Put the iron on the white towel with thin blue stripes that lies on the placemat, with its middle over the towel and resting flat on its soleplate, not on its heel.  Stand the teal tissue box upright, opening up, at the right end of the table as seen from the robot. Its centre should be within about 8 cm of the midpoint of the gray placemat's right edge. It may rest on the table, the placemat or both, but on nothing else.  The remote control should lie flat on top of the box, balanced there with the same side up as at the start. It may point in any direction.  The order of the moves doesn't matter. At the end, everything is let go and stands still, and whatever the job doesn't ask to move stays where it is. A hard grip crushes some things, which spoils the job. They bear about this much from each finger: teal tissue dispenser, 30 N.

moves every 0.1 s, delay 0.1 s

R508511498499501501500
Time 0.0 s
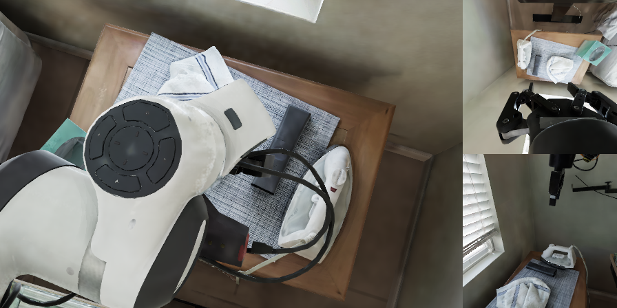C580 R498681280514598516403510524087e440594162

R517522497498502502500
R530539495498503503500
R541551493497504503500
R548559491495504503493
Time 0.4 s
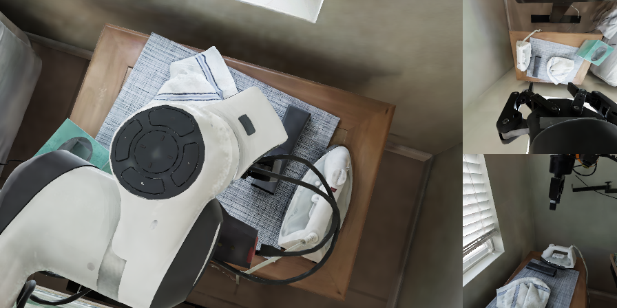C580 R502687279512598515404508527087e442592166

R550562491494504503493
R551562492494503503492
R552562492494503503500
R553561493494503503495
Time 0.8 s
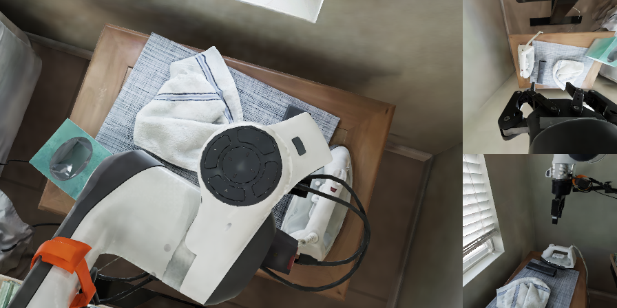C580 R515707275508599511406504533077e451586184

R555560494494503503500
R555560496494503503495
R555561497494503503500
R554561498494503503500
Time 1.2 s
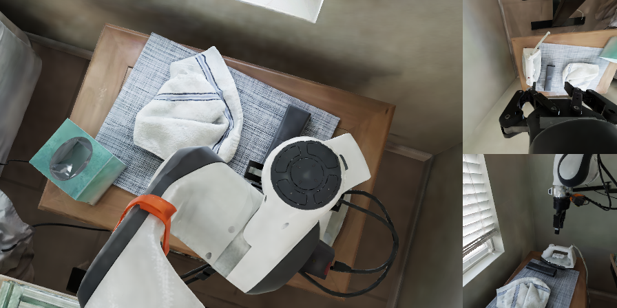C580 R527723272505600506407502536073e462585201

R554561498494503503500
R547553500495502503500
R542545500496501502500
R530528502
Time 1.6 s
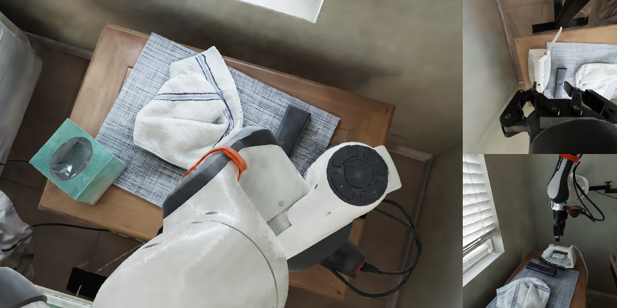C580 R540741270500600501409500541072e474590223

R519515504
R510504506
R506499507
R505497506
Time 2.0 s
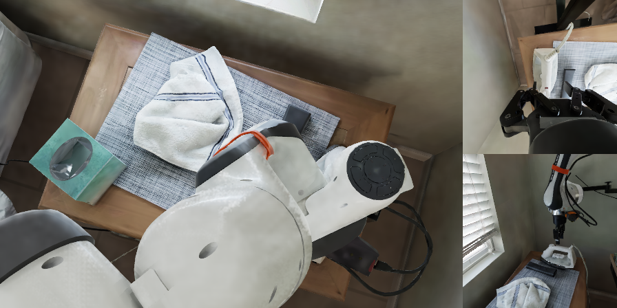C580 R544745269500600498409501541072e479594230

R504497505
R504498503
R502499501
hold
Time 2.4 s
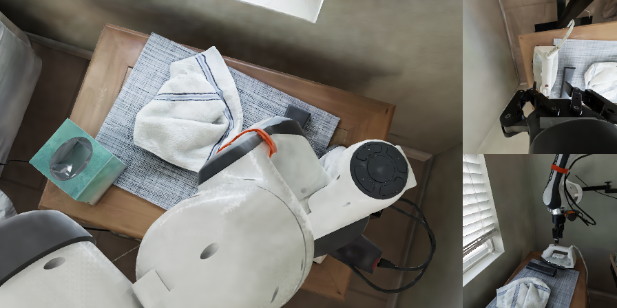C580 R545744271500600500409500541072e479594230

hold
hold
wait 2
R500513500
R501525500500501500500
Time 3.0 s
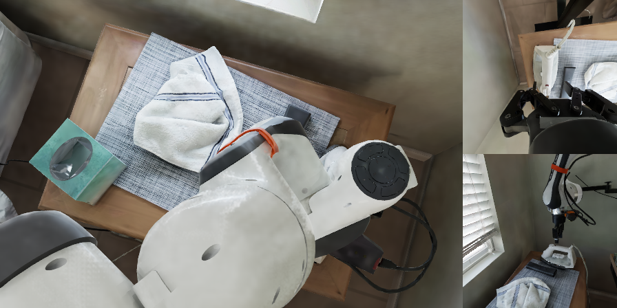C580 R545745271500600500408500540072e479594230

R502538499499502500500
R505547499
R506543499
R507535500
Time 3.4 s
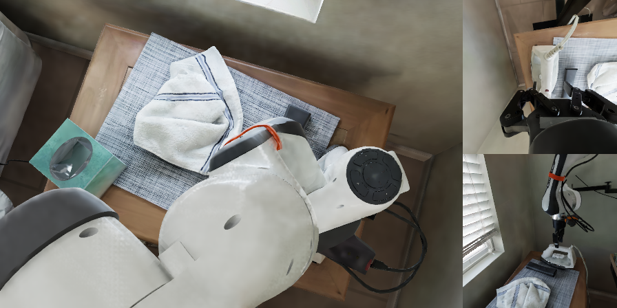C580 R544753270499600500409499542072e483598235

R507522501
R506511502
R505503503501501499460
R504500502501501499460
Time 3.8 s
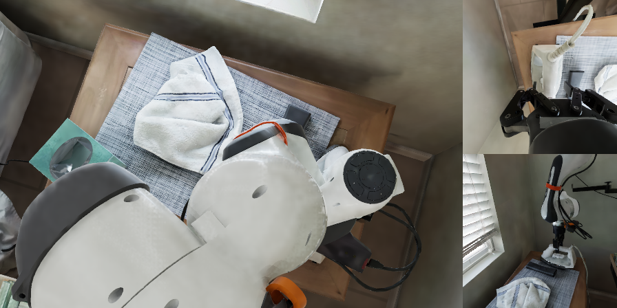C580 R545761270499600499409499542070e488603240

R504499501501500499460
R502500500500500499460
R501500500500500499460
R500500500500500499463
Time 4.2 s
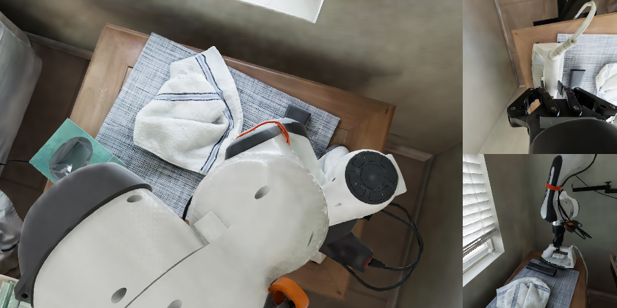C580 R546760271500600500409500542036e488603239

R500500500500500499465
R500500500500500499465
R500500500500500499465
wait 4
R500495500
R500489500
R500476500
R500463500
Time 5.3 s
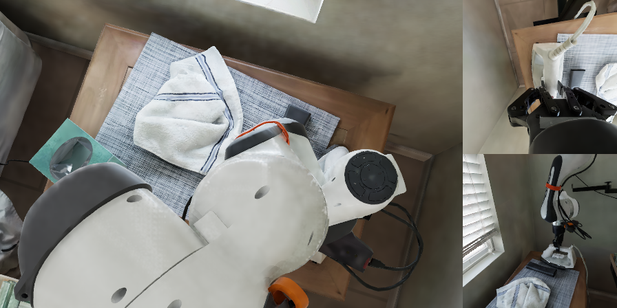C580 R546760271500600500409500542035e488602239

R500456500
R497451500
R494458500
R492466499
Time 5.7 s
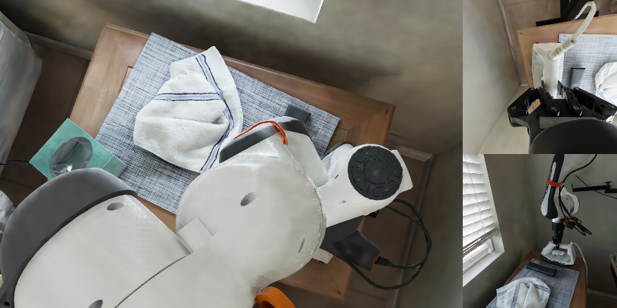C580 R548754271502600499409502541035e485600237

R491475497
R492480497
R493482497
R495481498
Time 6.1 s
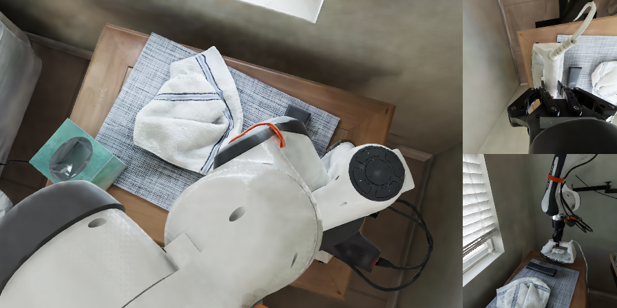C580 R547752271501600500409501542035e483598235

R496482500
R498484502
R499488503
R500494502
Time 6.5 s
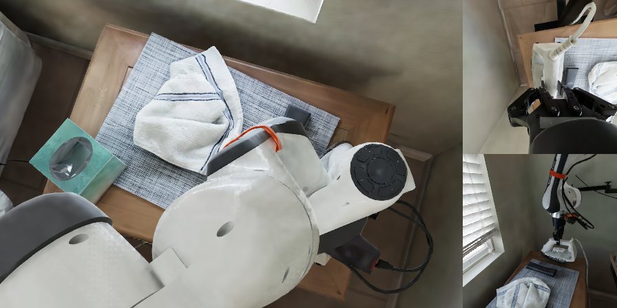C580 R546748270500600499409501542035e481596233

hold
R501503500
R502504500
R502504500
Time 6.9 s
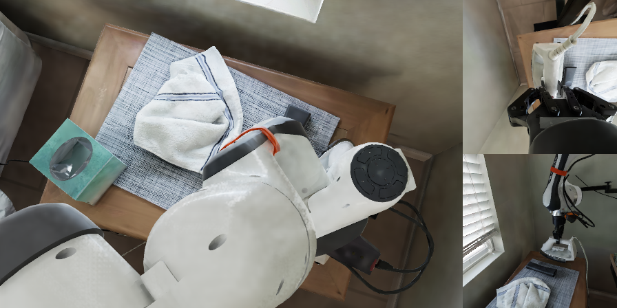C580 R545746270500600500410500543035e480595231

R503504501
R503503501
R490501510
R477499519
R458496531
R443493539
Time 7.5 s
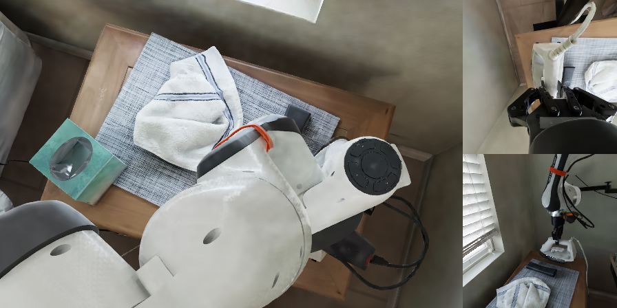C580 R541747274500600499409501542035e478595232

R434492543501498500490
R431490543502497500490
R432491542502496500490
R433492541502495500490
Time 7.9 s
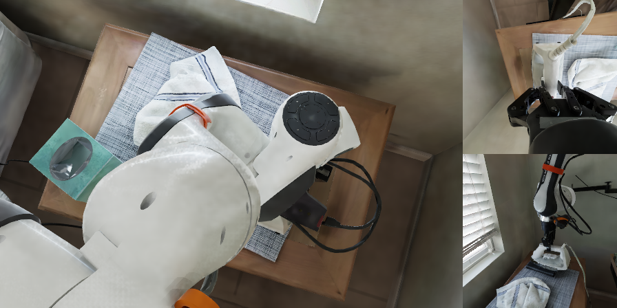C580 R524747286500600498408501540035e472594234

R434493541502495500490
R435494541502495500490
R435494541502495500490
R436495543502495500490
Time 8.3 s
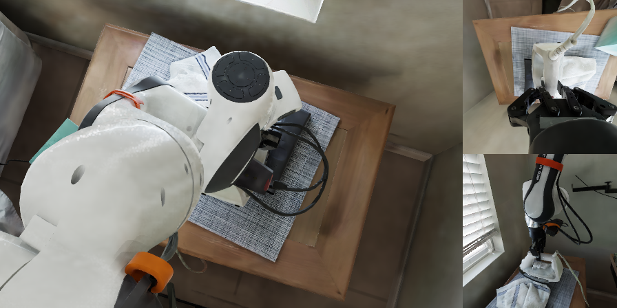C580 R501746300500600498406501534035e465593236

R441497543502495500490
R445501542501494500490
R461514532500496500490
R475528523
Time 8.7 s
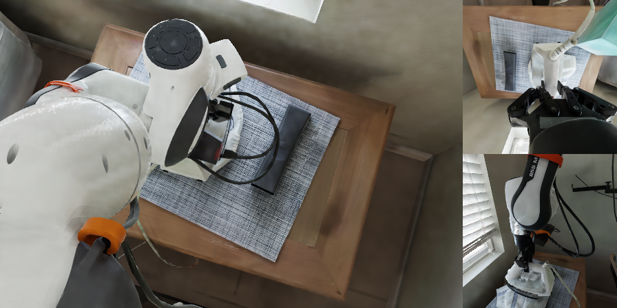C580 R484745310501600500404500528035e460594238

R490532513
R499532509
R501527508
R500522509
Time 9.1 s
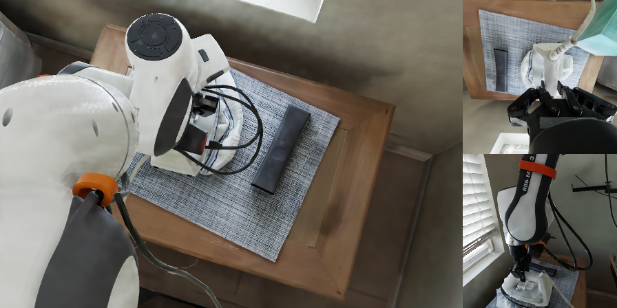C580 R480752313501600498404502527035e459597244

R499514509
R498508509502502502490
R498505508502502502490
R498505507502502502490
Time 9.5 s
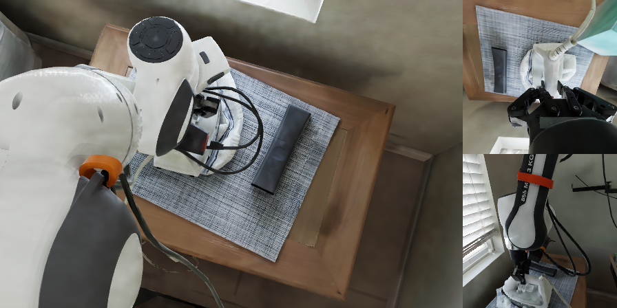C580 R481756313502600498404502526035e459600248

R498505507502502502490
R498505507502502502490
R498504506
R499504504
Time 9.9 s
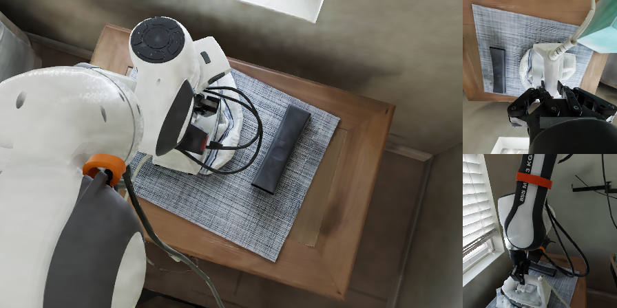C580 R480756314501600499404501528035e460600248

R499504502
R499504501
R499504500
R499503500
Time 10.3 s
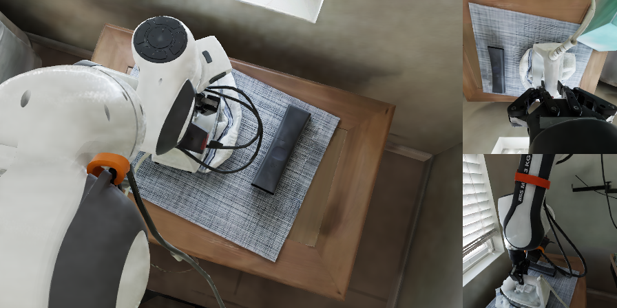C580 R480756315500600500404500529035e460600248

R499503500
R499503499
R499503499
R499503499
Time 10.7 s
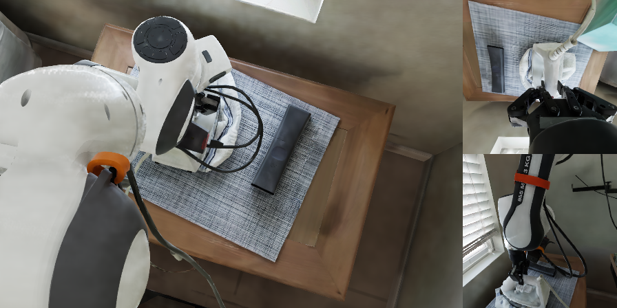C580 R480756315500600500404500528035e460600249

R499503499
R499502499499500500527
R499502499499500500527
R499502499499500500527
R500502496499500500519
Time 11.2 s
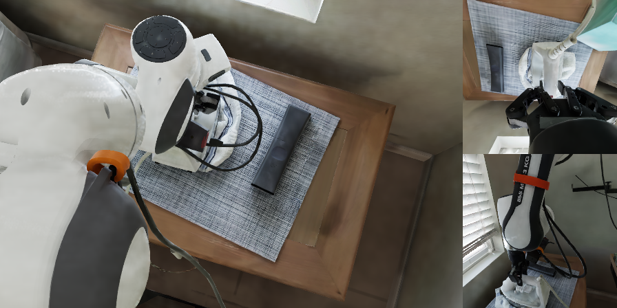C580 R480756316500600501404500528048e460601249

R502501494499500500509
R502499494
R502498495
R502498496
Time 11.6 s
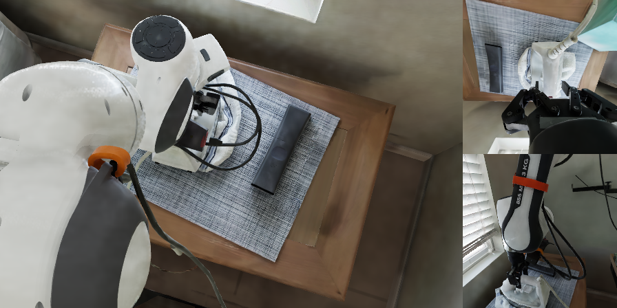C580 R480757316500600500404500527062e460601250

R502498496
R502498496
R501498496
R500498496
R499484497
R499470498
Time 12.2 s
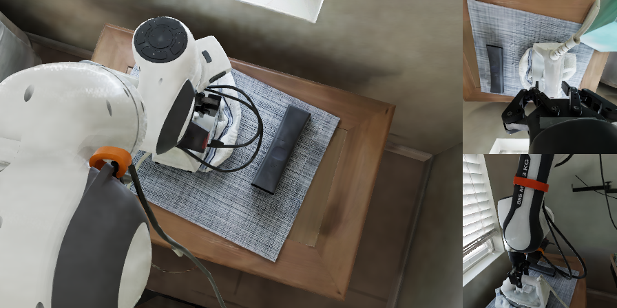C580 R480758315500600500404500528062e460601249

R497450498
R494435497
R475440490499503500500
R456451483499508499500
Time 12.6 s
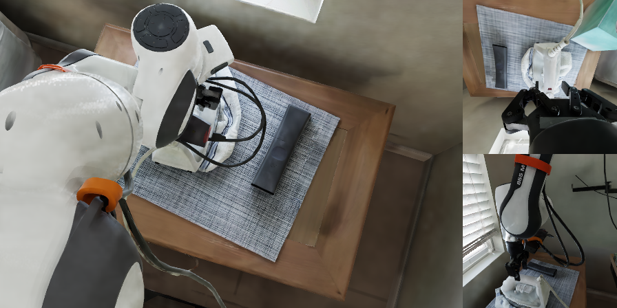C580 R480746316499600501404499528062e460596242

R440471477499511499500
R431486474499513498500
R430495473499513498500
R430498475499514498500
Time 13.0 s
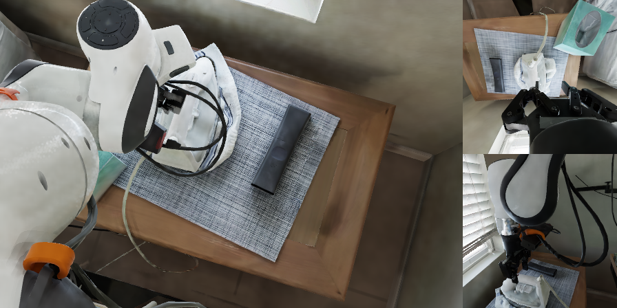C580 R464737312499600500407499537062e455590230

R432498477500514498495
R433497480501514498495
R434496481501514498495
R433496481502514498500
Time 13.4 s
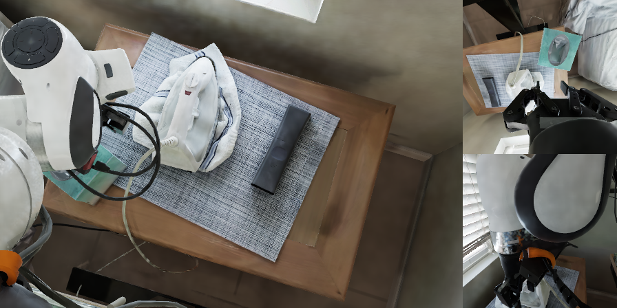C580 R443737304499600498413500548057e451588226

R437505483502514498500
R441514484502513498500
R459525489502510498500
R475533495501506499500
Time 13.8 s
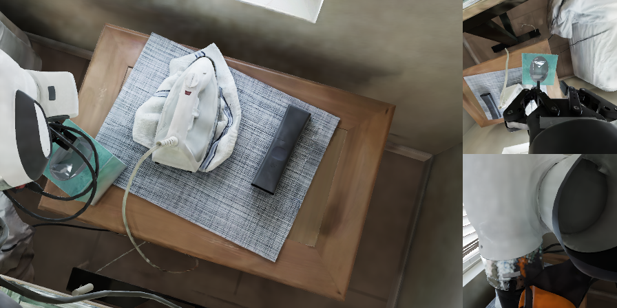C580 R424738299499600499419500559056e447588225

R489529500501504499500
R495521503
R496512505
R496505506
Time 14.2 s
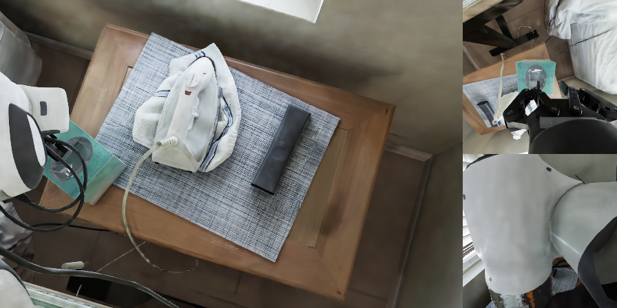C580 R421745296499600499421500561056e445590230

R496503507
R496502506
R497503504
R497503502
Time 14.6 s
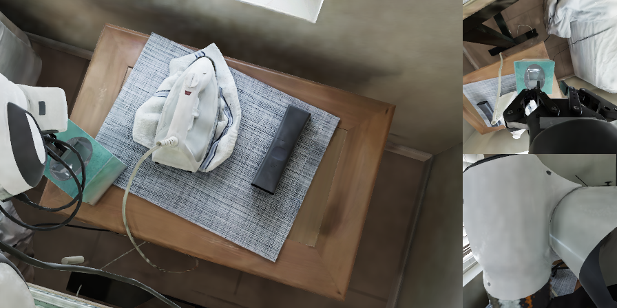C580 R420746298500600500422500562056e444591231

R498502501
R498501500
hold
hold
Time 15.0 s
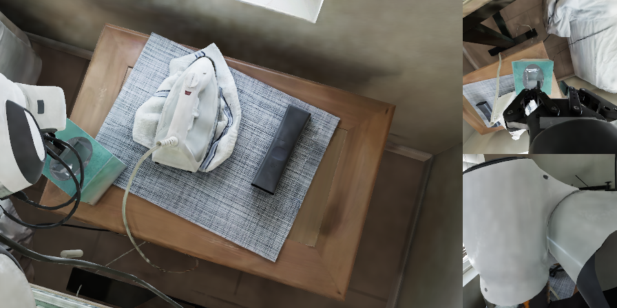C580 R419746298500600500422500563056e444591232

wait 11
R501502499
R500505499
R500508499
R500511499
R501514498
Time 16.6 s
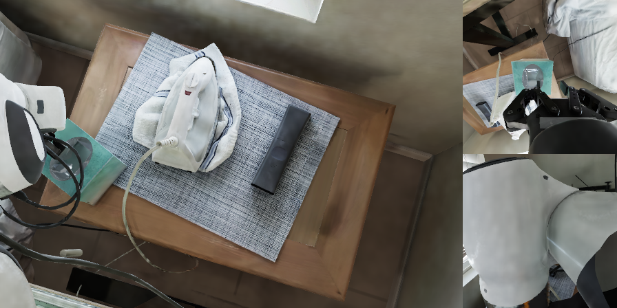C580 R419747298500600500422500563056e444591232

R501515498
R501516499
R500513499
R500513499
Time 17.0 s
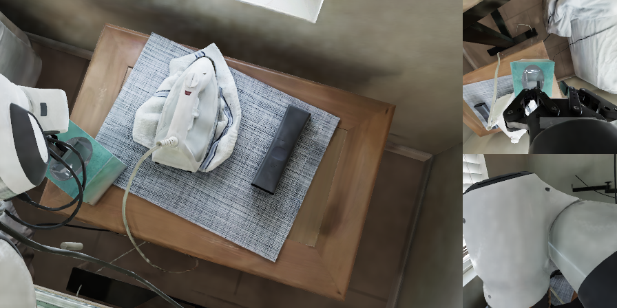C580 R420750298500600500422500562056e443593235

R499513500
R499514500499501500500
R499515501
R499515502
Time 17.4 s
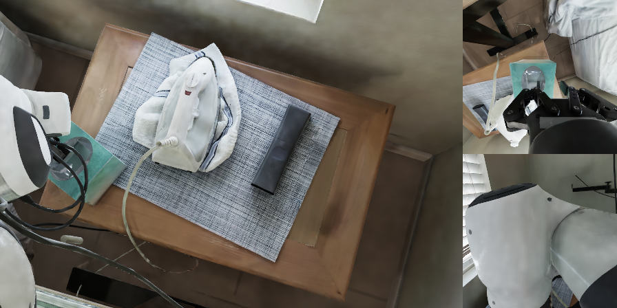C580 R420752297500600500422500563056e442594237

R499515503
R499516503
R499514503
R499514503
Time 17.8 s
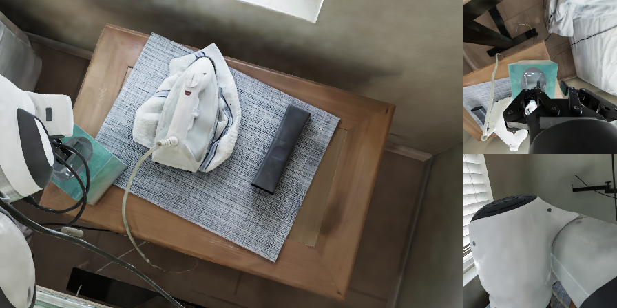C580 R420755297500600500422500563056e441595239

R499514503
R499515503
R499513502
R499510502
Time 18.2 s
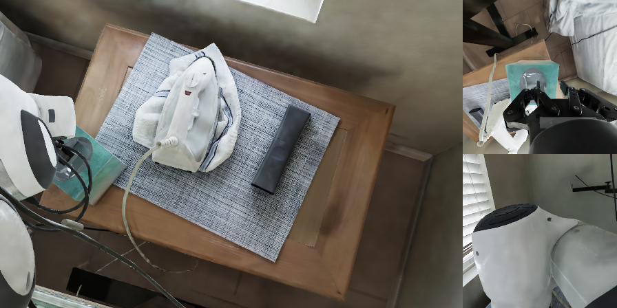C580 R420757297500600500422500563056e441597241

R498507502
R498505503
R498505503
R499505502
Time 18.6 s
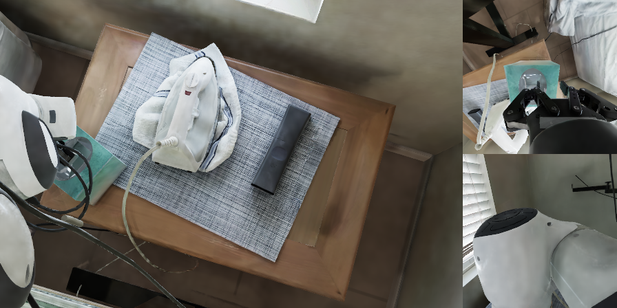C580 R420758297500600500422500563056e440597243

R499505502
R500504501
R500502501
hold
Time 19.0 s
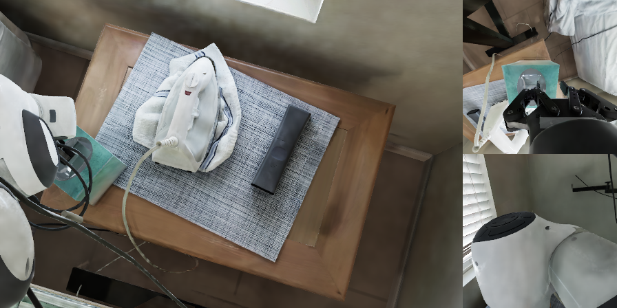C580 R420760298500600499422500563056e440598244

hold
hold
hold
R500499499500501500470
R500499499500501500470
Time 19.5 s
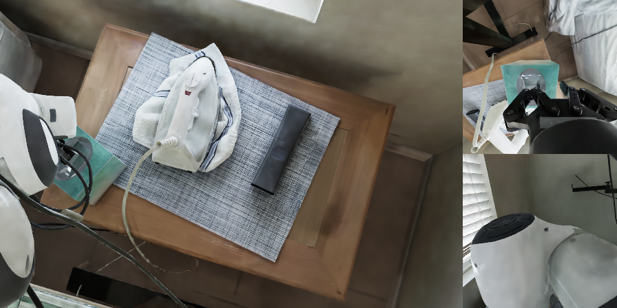C580 R420760298500600499422500563054e440598244

R500499499500501500473
R500499499500500500484
R500499499500500500494
hold
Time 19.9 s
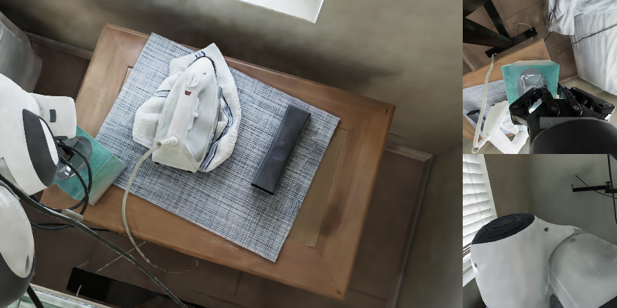C580 R420760298500600499423500564026e440598244

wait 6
R501493499
R501486499
R501470499
R501455498
R501442496
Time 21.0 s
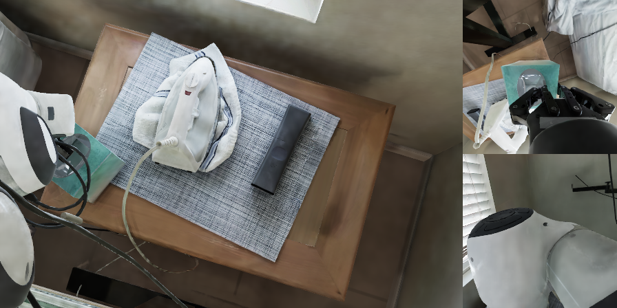C580 R419757299500600500423500564026e441597241

R501433494
R500440492
R500450490
R501469489
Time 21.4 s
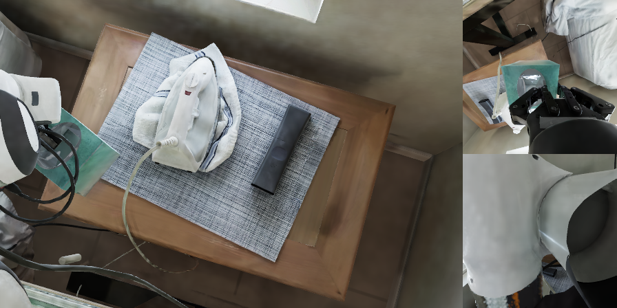C580 R419738300501600501423500564026e445589227

R501484490
R501494491
R500499492
R499500494
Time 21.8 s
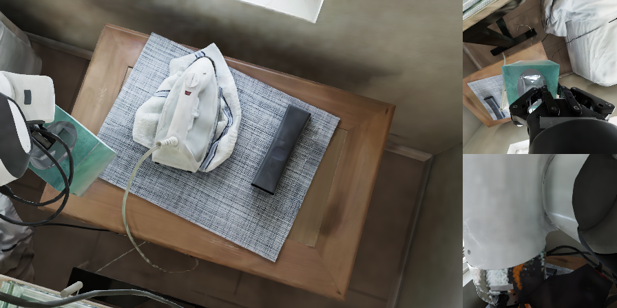C580 R420735299501600501424500564026e447587221

R499499495
R500498497
R501498499
R502498500
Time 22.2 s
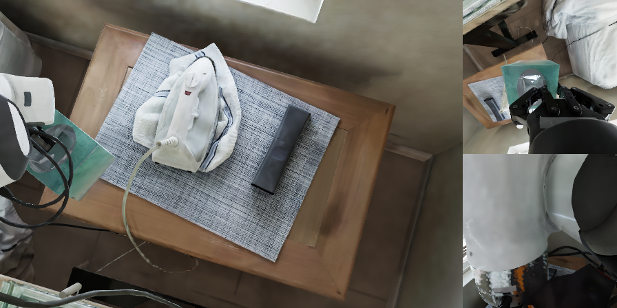C580 R419735298500600500423500564026e447587221

hold
hold
hold
hold
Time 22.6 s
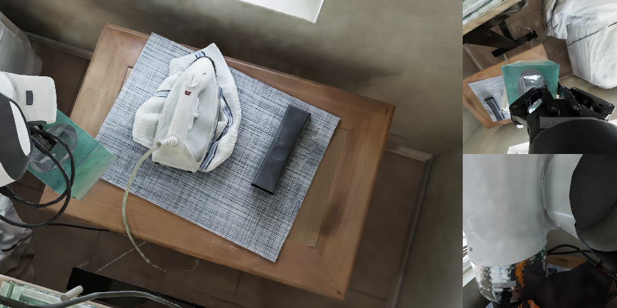C580 R420734298500600499423500563026e447587220

hold
R500485500
R500470500
R502448500
R504431501
R520428498502498500500
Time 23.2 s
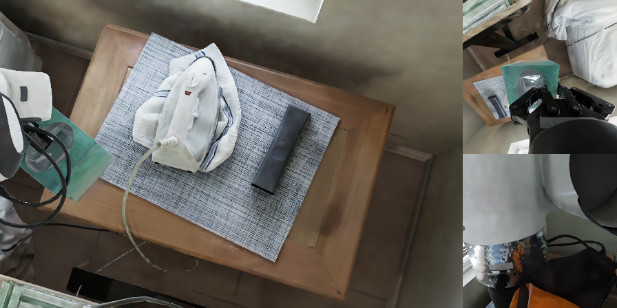C580 R420727297500600498423501564026e449585214

R535432495502496500500
R554452490502494500500
R568472487501493500500
R576489484501492500500
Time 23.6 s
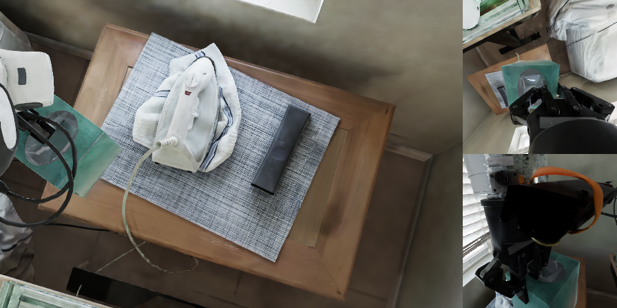C580 R429708296500600499420500560026e454584196

R580498483501491499500
R579501484501490499500
R578501484501490499500
R577501485501490498500
